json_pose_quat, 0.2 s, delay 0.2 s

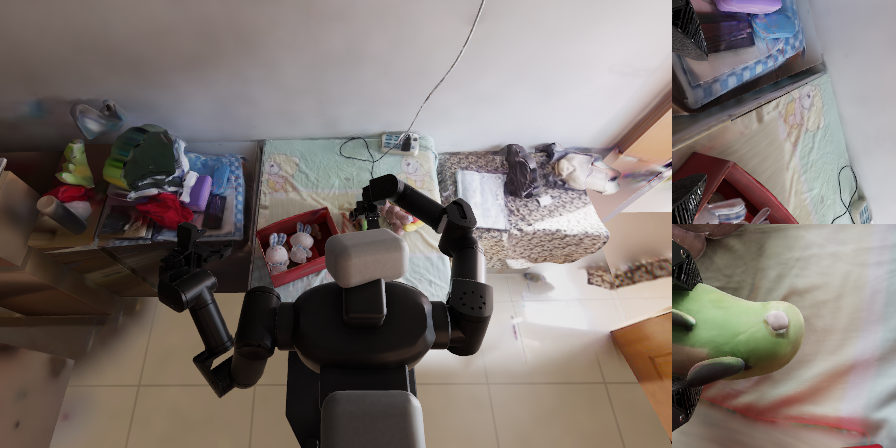R 527 -46 41, 22 7 -97, -13 99 4, 59. L 374 448 222, 75 -29 -59, -38 -92 -3, 92. Camera -187 48 1382, 46 1 -89, 0 -100 -1
{"right": {"position": [0.527, -0.046, 0.041], "rotation": [0.112, -0.064, 0.991, 0.028], "gripper": 0.059}, "left": {"position": [0.374, 0.448, 0.222], "rotation": [0.075, 0.872, -0.182, 0.448], "gripper": 0.092}}

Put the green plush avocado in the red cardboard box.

{"right": {"position": [0.526, -0.046, 0.059], "gripper": 0.018}}
